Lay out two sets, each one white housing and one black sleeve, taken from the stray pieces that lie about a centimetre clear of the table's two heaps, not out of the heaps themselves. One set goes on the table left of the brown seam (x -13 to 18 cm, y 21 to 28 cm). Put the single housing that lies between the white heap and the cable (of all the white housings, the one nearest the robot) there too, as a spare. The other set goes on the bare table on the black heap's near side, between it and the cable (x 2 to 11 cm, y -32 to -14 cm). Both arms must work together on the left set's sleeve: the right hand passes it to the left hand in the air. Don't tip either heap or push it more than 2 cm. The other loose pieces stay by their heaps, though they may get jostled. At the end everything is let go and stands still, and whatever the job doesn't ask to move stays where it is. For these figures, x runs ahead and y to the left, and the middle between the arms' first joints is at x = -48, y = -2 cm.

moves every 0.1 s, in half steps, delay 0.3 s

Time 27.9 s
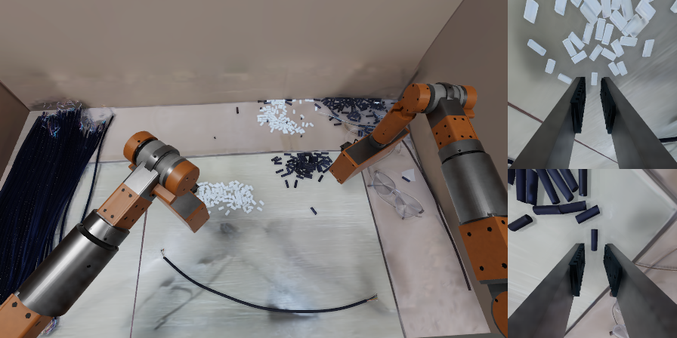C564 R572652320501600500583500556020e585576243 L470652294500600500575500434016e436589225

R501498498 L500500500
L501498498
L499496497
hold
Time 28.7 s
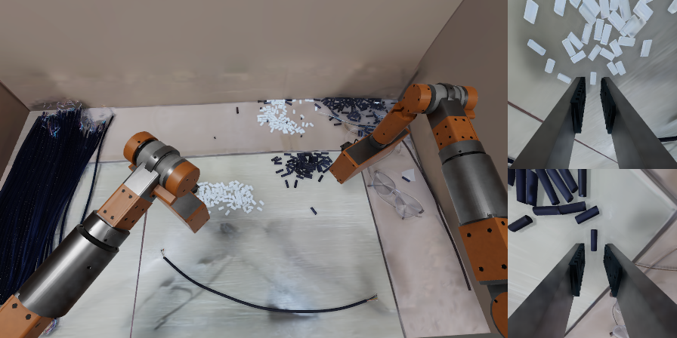C564 R573652320500600500583500555020e585576243 L470652294500600500575500434016e436589224

L500506500
L500506500
L500506500
L500500500
L500500500
hold
L500500500
L498498499
hold
R500500500500500500480 L500500500500500500485
R500500500500500500480 L500500500500500500485
R500500500500500500490 L500500500500500500495
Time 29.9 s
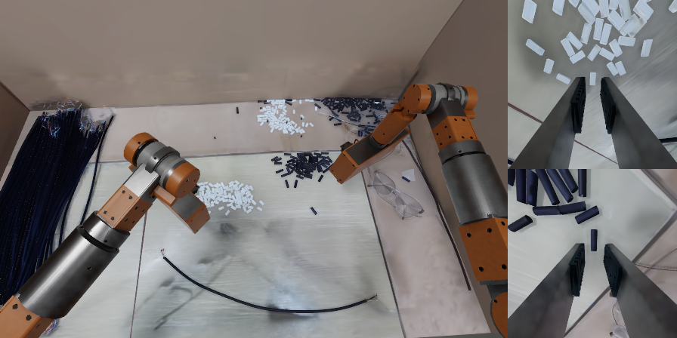C564 R573652320500600500583500555020e585576243 L470652294500600500575500434016e436590224

hold
hold
hold
R500484500 L500484500
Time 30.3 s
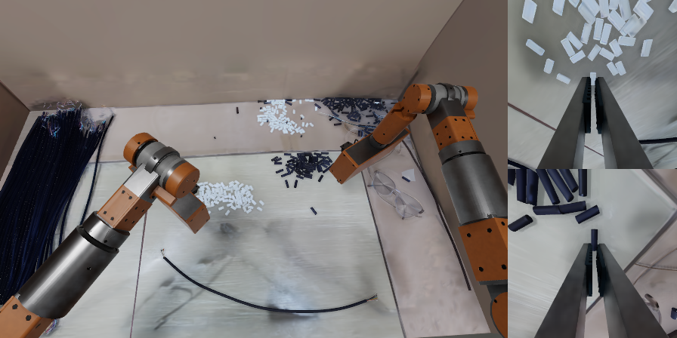C564 R573652320500600500583500555004e585576243 L470652294500600500575500434004e436589224

R500466500 L500466500
R501478503 L502478501
R499494502 L502494501
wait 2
R493498497501494503497 L489496500500506500498
